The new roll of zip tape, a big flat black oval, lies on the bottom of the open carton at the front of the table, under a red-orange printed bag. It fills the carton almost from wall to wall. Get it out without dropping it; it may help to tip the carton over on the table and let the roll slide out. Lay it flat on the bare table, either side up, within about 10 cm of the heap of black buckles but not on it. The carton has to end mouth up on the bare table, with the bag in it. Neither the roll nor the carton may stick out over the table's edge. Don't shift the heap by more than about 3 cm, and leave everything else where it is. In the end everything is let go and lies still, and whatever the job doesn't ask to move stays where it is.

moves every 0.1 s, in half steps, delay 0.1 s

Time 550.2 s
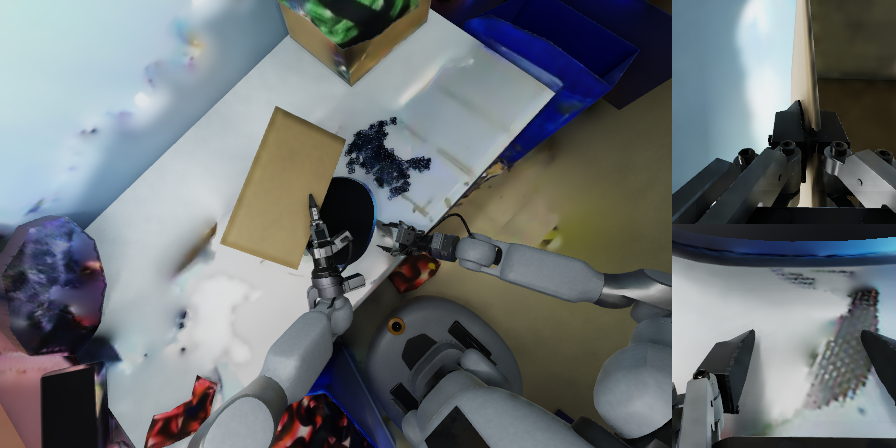C579 R513731276419554522527501596071e650658226 L466660291483477596469594517005e449597183

R550444482501500501500e550446476 L496520496494498497496
R540426483501500504500e547448474 L496520496494498497496
R526412489503500509500 L496520496494498497496
R518406493504500510500 L496520496494498497496
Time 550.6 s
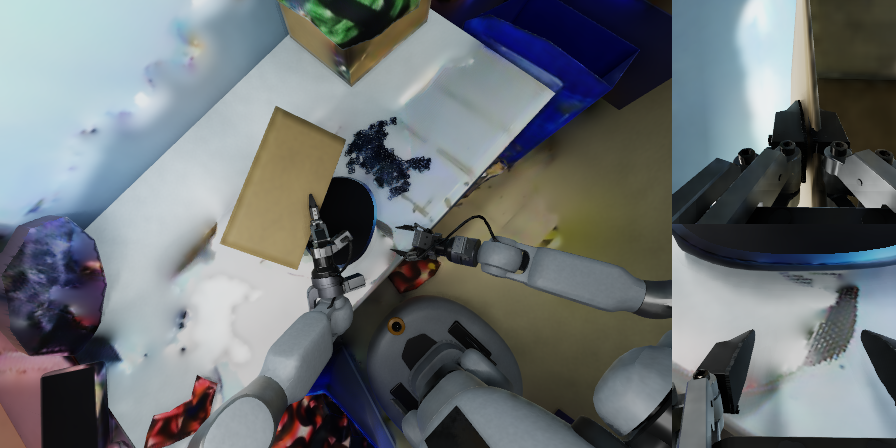C579 R523721272419554522527502596071e660648223 L466660291483477596469594517005e449597183

R511444494503500506500 L496520496494498497496
R506482497 L496520496494498497496
R504504499 L496520496494498497496
R504504499 L496520496494498497496
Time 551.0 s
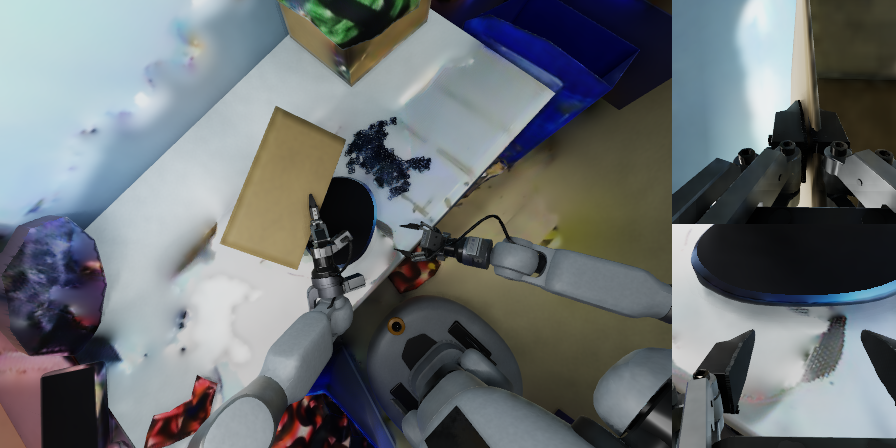C579 R525709271416550523527501596071e665641221 L466660291483477596469594517005e449597183

R504504499 L496520496494498497496
R504504499 L496520496494498497496
R503502500 L496520496494498497496
L496520496494498497496
L496520496494498497496
L470500504492498491496
L446480514490498484496
L432474519490498484496e471462456
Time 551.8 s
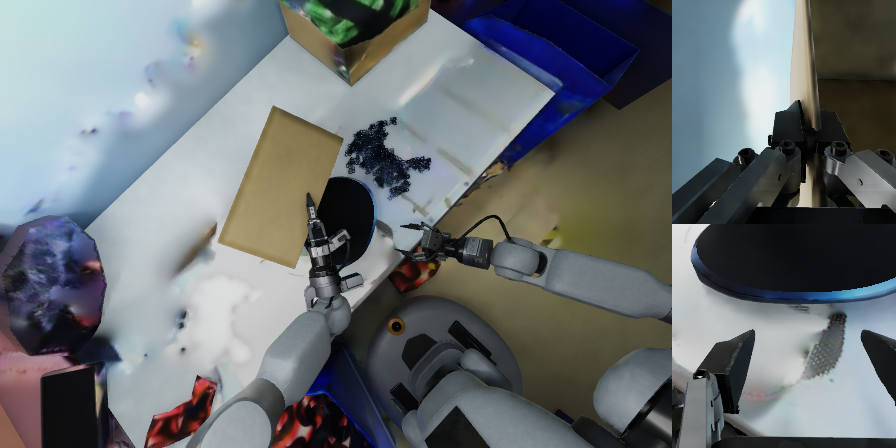C579 R525709271416550523527501596071e665641221 L463659292482481596473595514005e448594182

L433476518492500486496e469476454
L433476518494498486497
L429480522497498489497
L425484526497498489497
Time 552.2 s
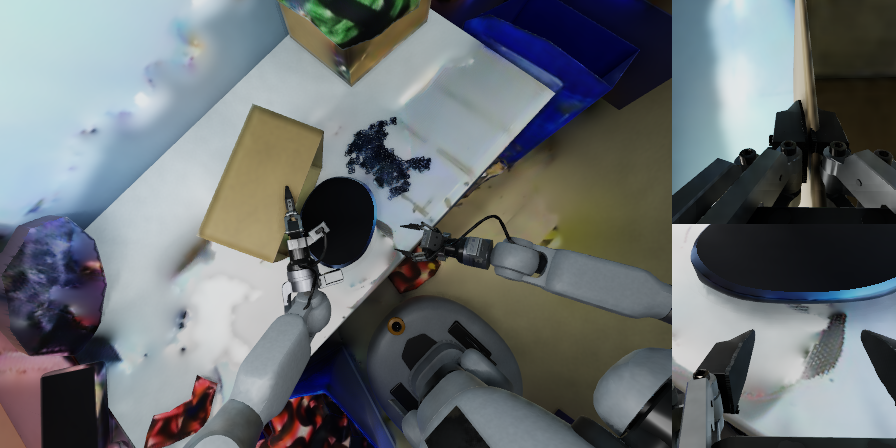C579 R525709271416550523527501596071e665641221 L451656296481489598484598508004e444589175

L418484527497498489497e476504464
L442484518e475512466
L439486515499496490497
L439492523496498484497
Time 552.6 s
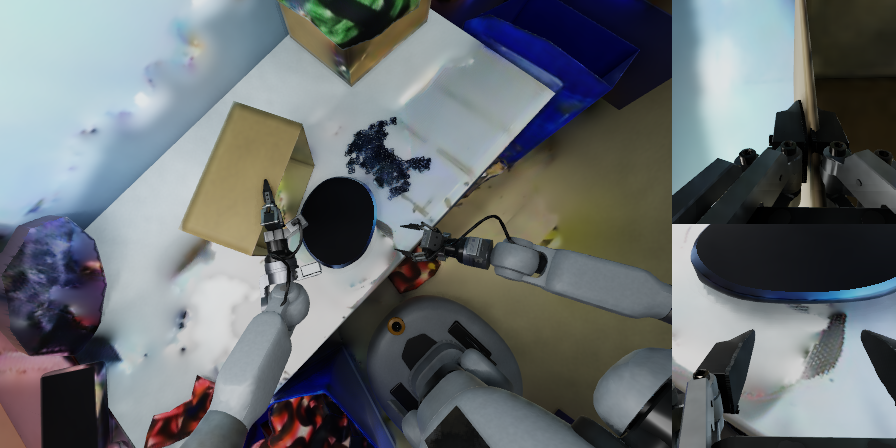C579 R525709271416550523527501596071e665641221 L440656299480493598491599505004e441589170

L421488527495496483497e482512473
L443488516497496491497e483516474
L438470508496492484497
L435458511492490472497
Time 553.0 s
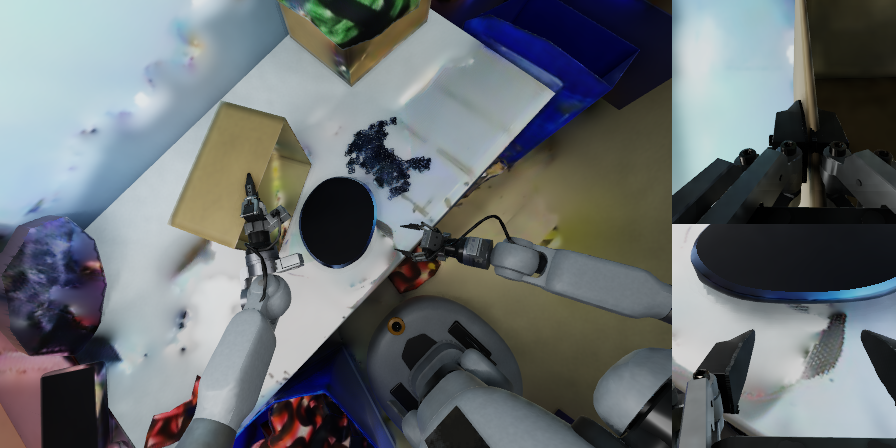C579 R525709271416550523527501596071e665641221 L429655304478500598504600501004e438590166

L426452502492486469497
L435460491493484470497e482486456
L441468477495480469497e481492449
L445472467495478469497
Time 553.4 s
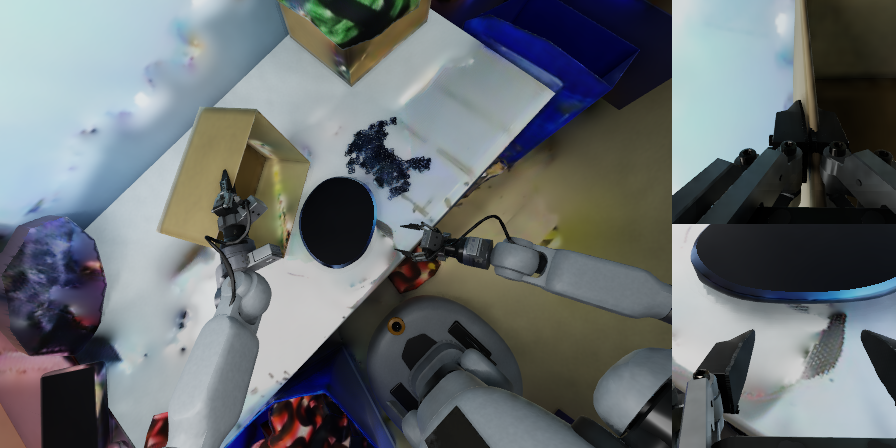C579 R525709271416550523527501596071e665641221 L418650304471511595523597495004e436586160

L454478453496478470497
L457482444497476472497
L462490439499478476497
L470490437500480477497e482512439
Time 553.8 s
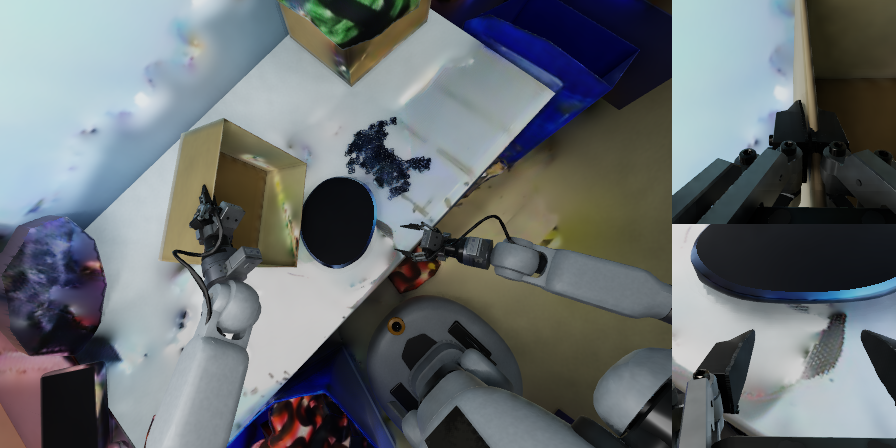C579 R525709271416550523527501596071e665641221 L407647293458524587547588498004e432584149

L476494450502484482497e485516448
L481496449503486483497
L482500442503484483497
L475500435503482483497
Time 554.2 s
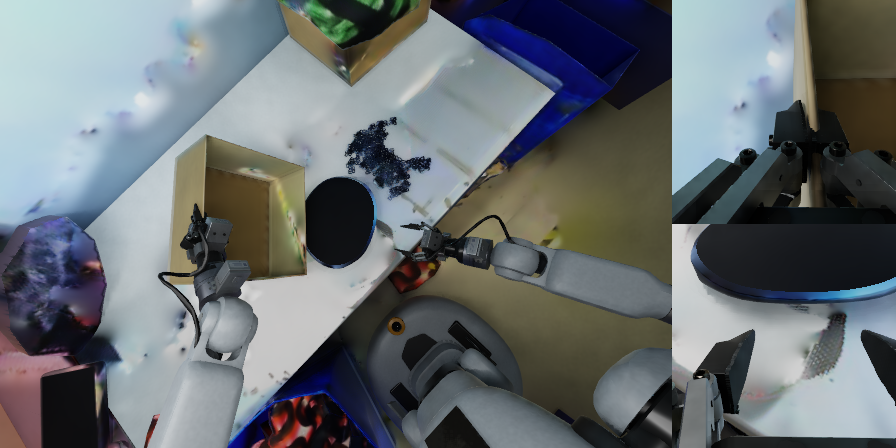C579 R525709271416550523527501596071e665641221 L404648283452530583557582504004e430586140

L481498438503486483497
L482500436504486484497
L480502430504484484497
L491500459503490489497
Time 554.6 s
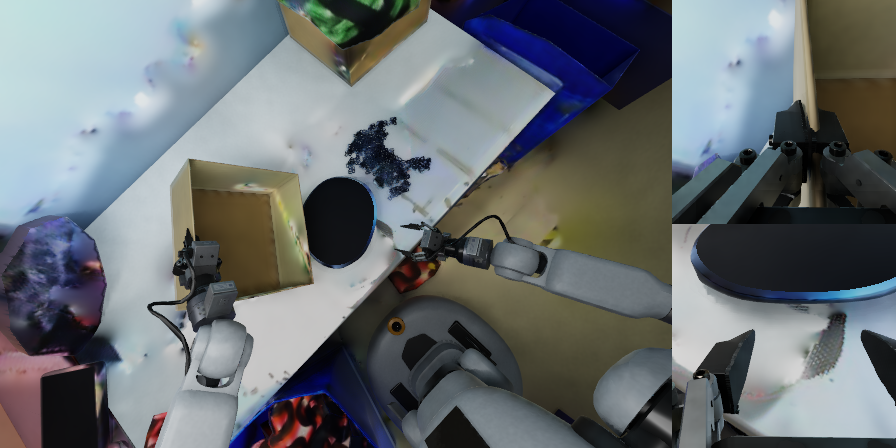C579 R525709271416550523527501596071e665641221 L399650269447535577566574512004e429587129

L492502457504492490497
L488502445507488487497
L481512429504484484497
L493506459503492489497
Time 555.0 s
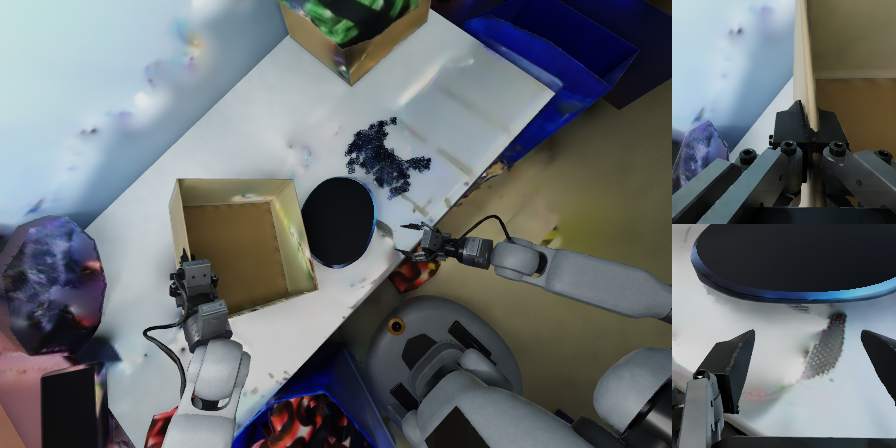C579 R525709271416550523527501596071e665641221 L396652258444539573572567520004e428589120

L495504460504494490497
L491508445507490487497
L484516429506486486497
L493508456504492490497
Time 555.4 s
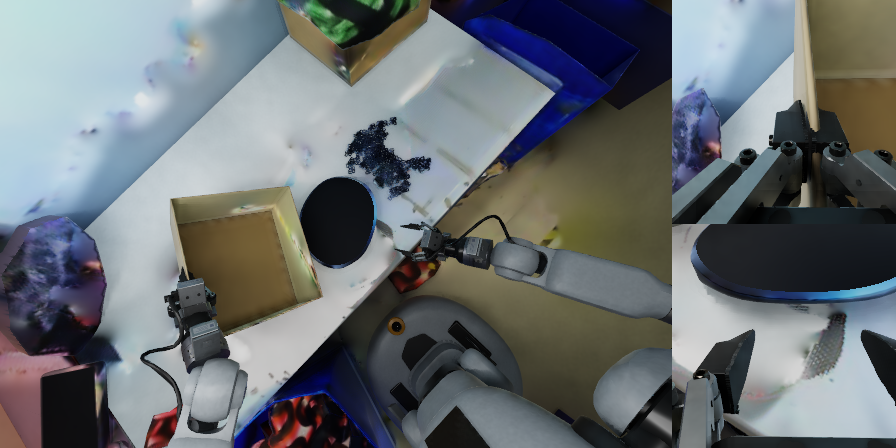C579 R525709271416550523527501596071e665641221 L394655248442543570576560526004e429591111

L493508459506494492497
L491514448507492487497
L485524431507488485497
L495514458504492490497
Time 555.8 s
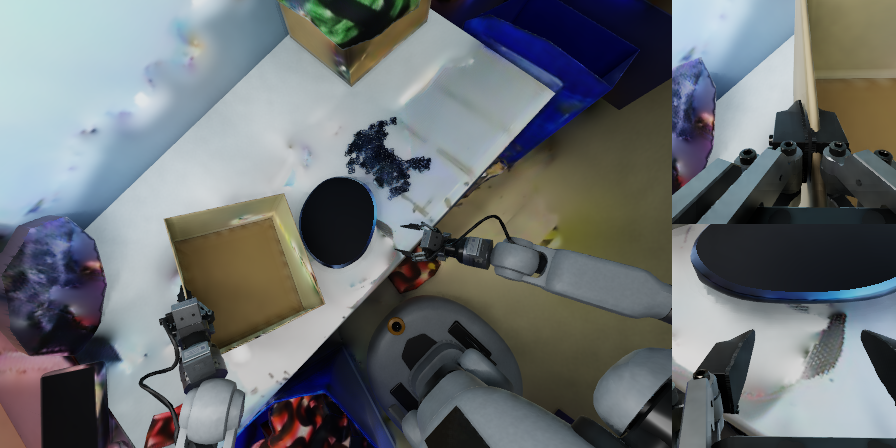C579 R525709271416550523527501596071e665641221 L392659237441545567579552533004e431594101

L493516459506494489497
L489522449509492486497
L479532433509490483497
L492520460504494490497
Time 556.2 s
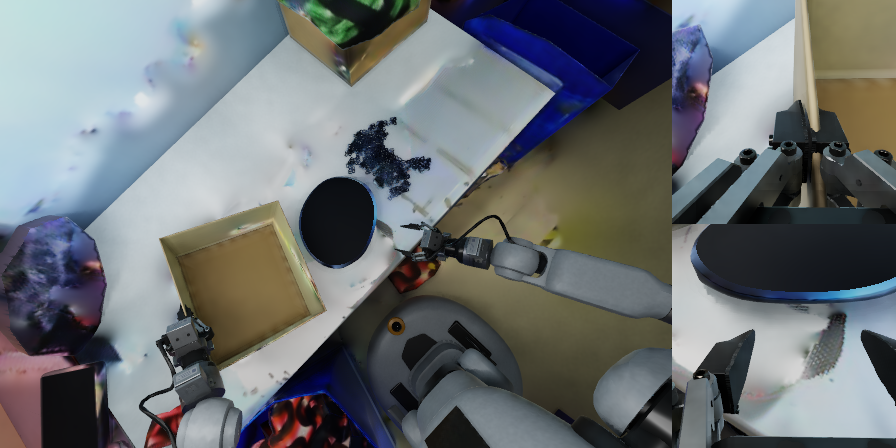C579 R525709271416550523527501596071e665641221 L390663227442548566581543540004e434596092

L488522465507494490497e516522465
L485532459510496485497e519526459
L472546443510492482497
L476522464507494490497
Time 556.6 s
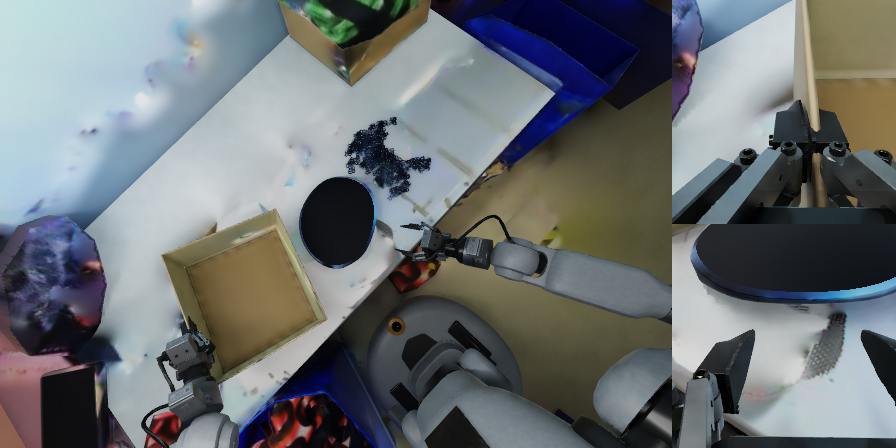C579 R525709271416550523527501596071e665641221 L388671217445551566583531545004e438601084

L475530474507496490497
L471544478510498485497
L458560466510496482497
L456554470509496483497
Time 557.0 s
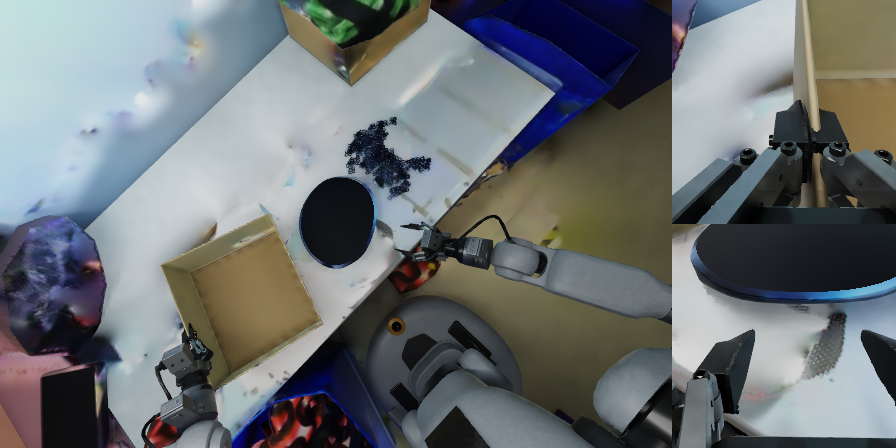C579 R525709271416550523527501596071e665641221 L384679213449552568585520548004e439602081

L462548476506498486497
L468538484506498489497
L476528487506498492497e499516501
L480524488504500493497e500516500
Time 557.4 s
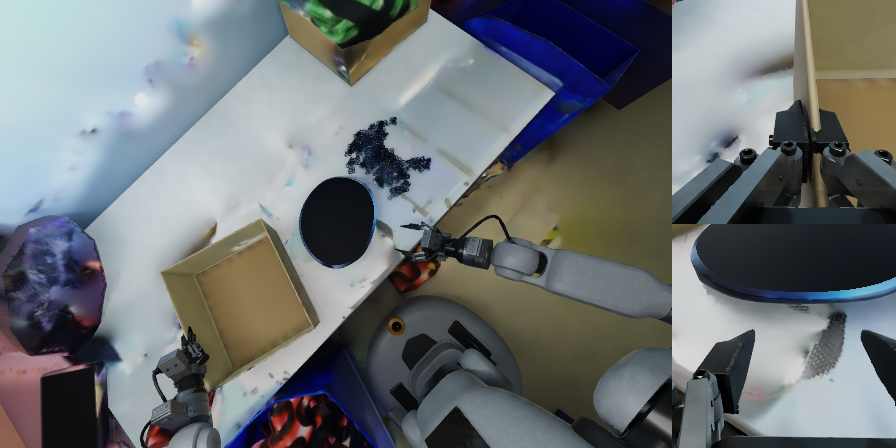C579 R525709271416550523527501596071e665641221 L379688209454554571586508550004e439604082

L483520489503500494497
L485518490503498494497
L486514494
L489512494503498497497
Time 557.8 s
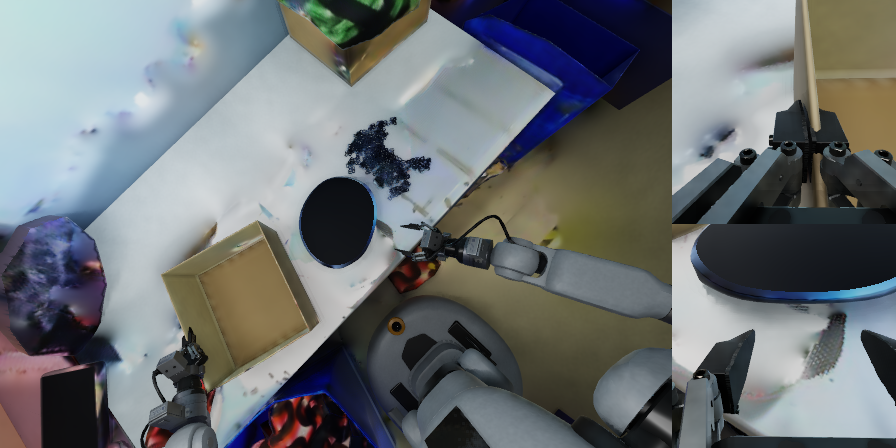C579 R525709271416550523527501596071e665641221 L377692208457554572587503550004e439606082

L489512494
L490512493501500496497
L492510494
L492510494
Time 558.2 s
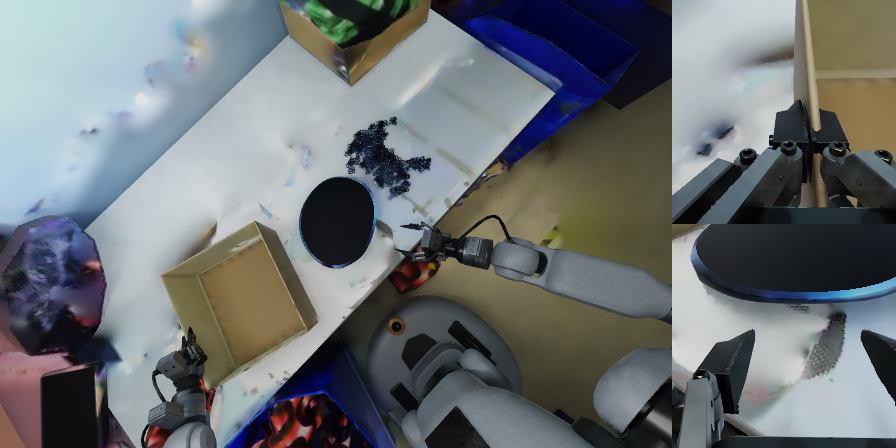C579 R525709271416550523527501596071e665641221 L375693207458554573587501550004e438607083

L494506497501500499540
L496504496501498499540
L499502496500498500539
L500502497500500500520
